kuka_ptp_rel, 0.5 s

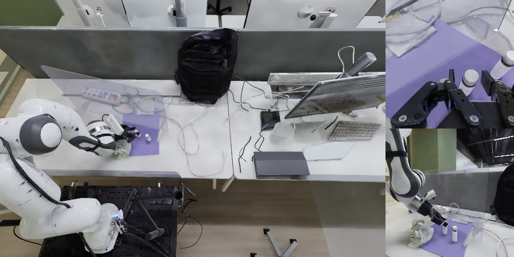R joints 10 23 -8 -142 -116 142 -16, 497 -88 73, 50 -58 -64, -77 -64 -1, 47. Camera 5 -464 1106, 44 1 -90, 1 -100 -1

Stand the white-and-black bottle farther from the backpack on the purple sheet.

PTP_REL {A1 1.40, A2 -12.51, A3 2.99, A4 -5.15, A5 19.50, A6 4.91, A7 -18.31}
GRIP(46.3)
